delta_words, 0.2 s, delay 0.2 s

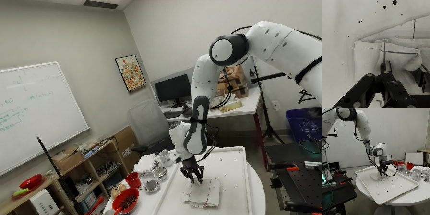R -18 607 736, 2 100 -1, 90 -2 -43, 37. Camera 653, -8 21 98, 94 34 0

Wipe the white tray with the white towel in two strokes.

R right 53 up 5 away 105 tipaway 1 tipleft 1 close 36
